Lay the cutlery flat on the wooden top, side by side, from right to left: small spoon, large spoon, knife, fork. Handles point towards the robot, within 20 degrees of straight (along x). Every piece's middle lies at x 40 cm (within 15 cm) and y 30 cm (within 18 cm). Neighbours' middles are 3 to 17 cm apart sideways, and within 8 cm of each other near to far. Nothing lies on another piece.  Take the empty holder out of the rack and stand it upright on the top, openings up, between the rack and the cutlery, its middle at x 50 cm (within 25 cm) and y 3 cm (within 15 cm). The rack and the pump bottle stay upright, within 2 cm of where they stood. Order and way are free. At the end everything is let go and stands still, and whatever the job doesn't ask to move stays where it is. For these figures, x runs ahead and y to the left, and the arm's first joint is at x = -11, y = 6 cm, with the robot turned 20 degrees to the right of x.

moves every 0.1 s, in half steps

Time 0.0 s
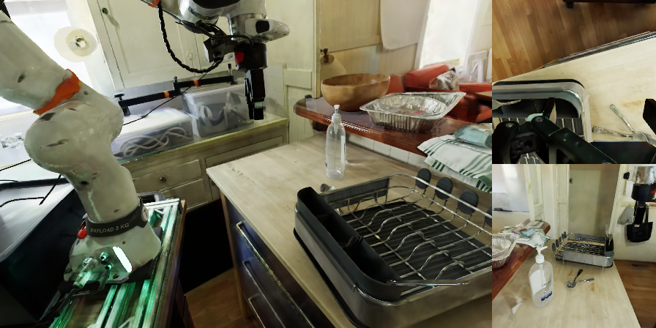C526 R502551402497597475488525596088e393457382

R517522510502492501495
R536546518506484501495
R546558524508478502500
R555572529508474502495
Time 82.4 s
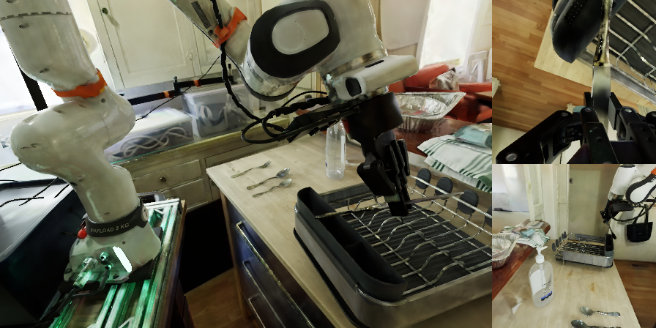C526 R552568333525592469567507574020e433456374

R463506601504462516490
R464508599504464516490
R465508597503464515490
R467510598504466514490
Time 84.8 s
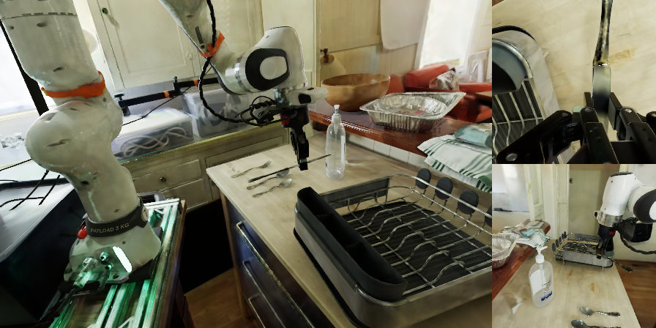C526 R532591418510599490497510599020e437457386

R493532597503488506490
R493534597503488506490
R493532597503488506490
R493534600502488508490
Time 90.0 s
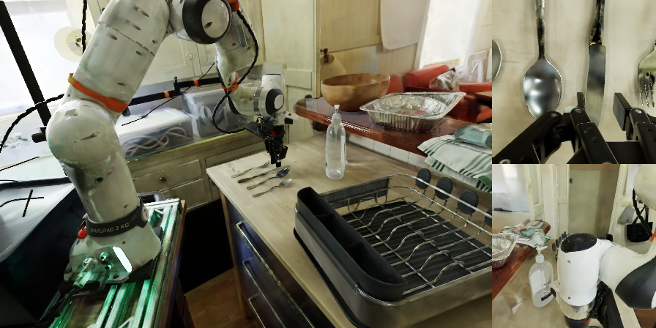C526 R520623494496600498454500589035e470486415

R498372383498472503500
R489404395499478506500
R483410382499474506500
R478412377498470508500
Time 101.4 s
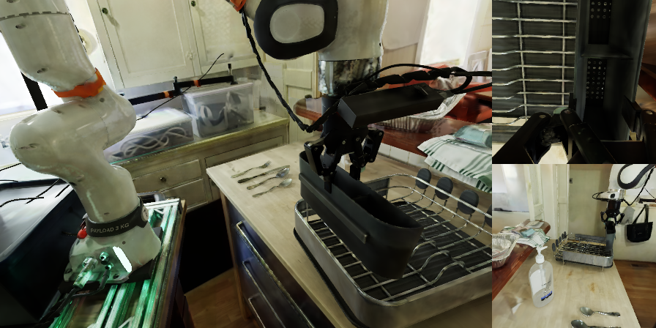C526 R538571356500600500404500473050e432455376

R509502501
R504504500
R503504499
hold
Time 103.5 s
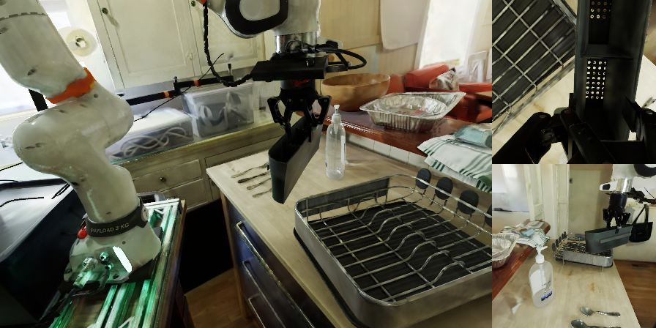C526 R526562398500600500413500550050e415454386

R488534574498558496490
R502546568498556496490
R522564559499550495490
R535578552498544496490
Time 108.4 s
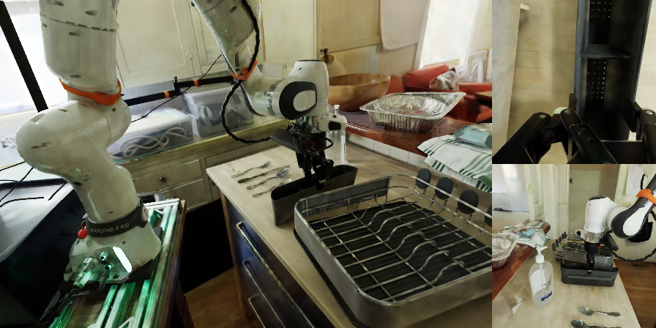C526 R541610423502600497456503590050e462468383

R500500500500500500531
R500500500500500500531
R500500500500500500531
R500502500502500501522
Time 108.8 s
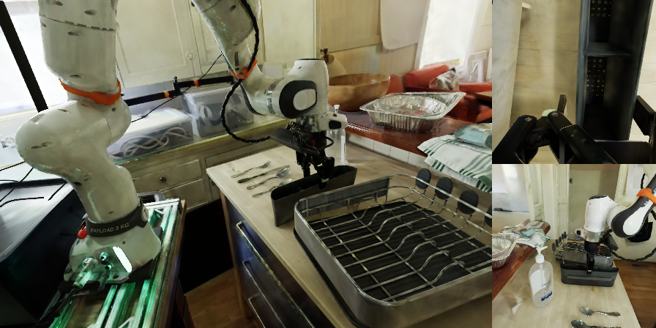C526 R542609423502600497456504590073e461468383

R497506501501500503512
R497506501
R497506501
R497506501
R497506501
R497506501
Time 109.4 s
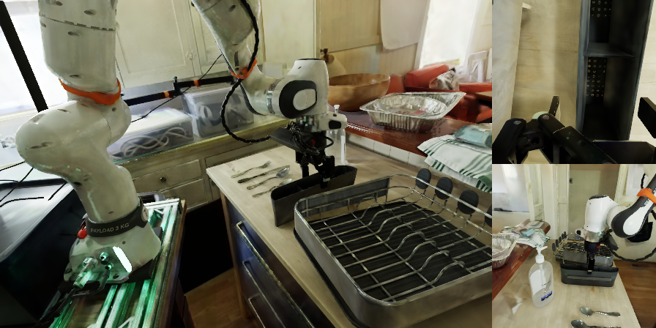C526 R542609423502600497456504590080e461468383

R497506501
R499504502
hold
R501466503
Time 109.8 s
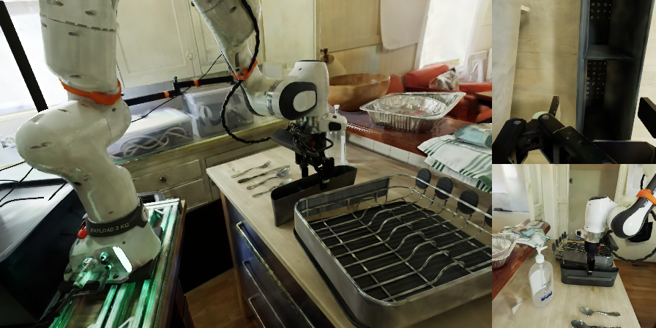C526 R541610423501600497457503590080e461468383

R501430503
R503388502500498500507
R504354498498498496507
R501370494498498496507
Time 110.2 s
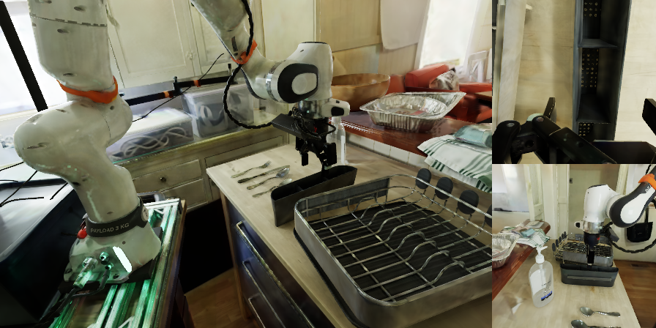C526 R542598424500600499457501590087e455464383

R495396493
R492440491
R493472492
R495490493
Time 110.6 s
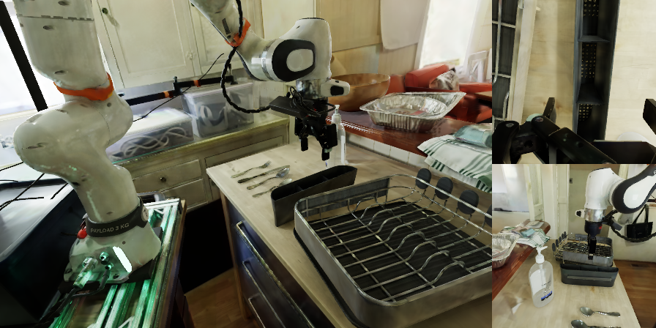C526 R542588424501600498456502590088e448460384

R495496493
R495496493
R496496495
R496496495
R497494498
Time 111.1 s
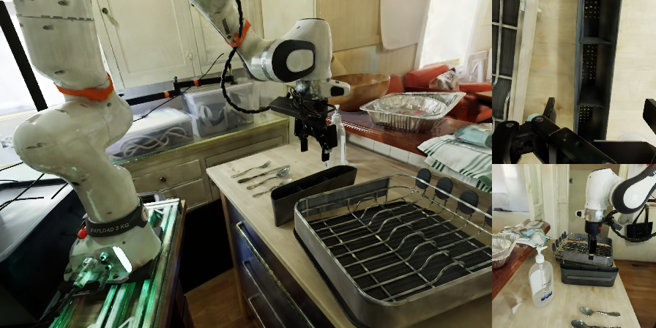C526 R542588424501600498456502590088e448460384

R497494498
R497494498
R499496497
hold
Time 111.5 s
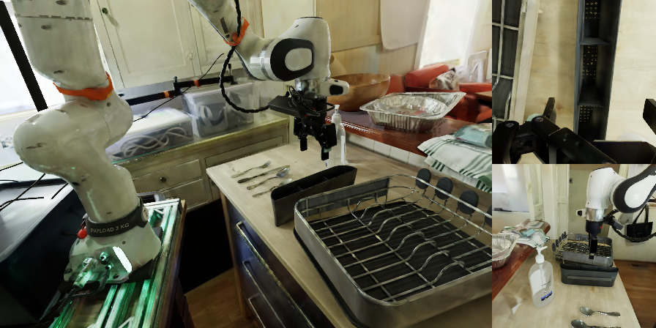C526 R541587423501600498456503590088e447460384

hold
hold
hold
hold
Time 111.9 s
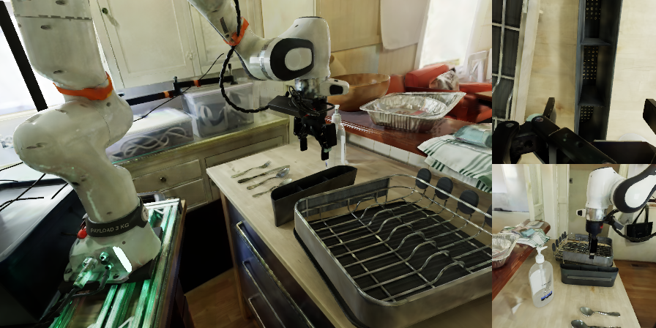C526 R541587423501600498456503590088e447460384

hold
hold
hold
hold
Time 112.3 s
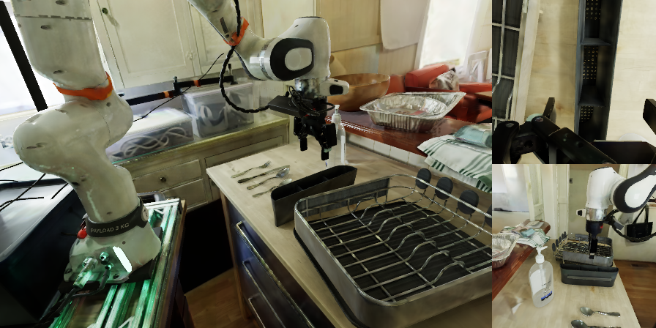C526 R541587423501600498456503590088e447460384

hold
hold
hold
hold
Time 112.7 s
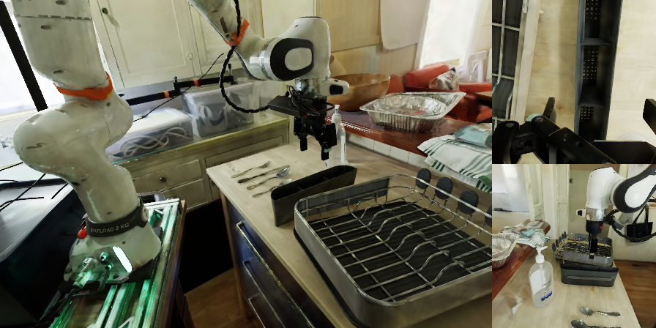C526 R541587423501600498456503590088e447460384

done
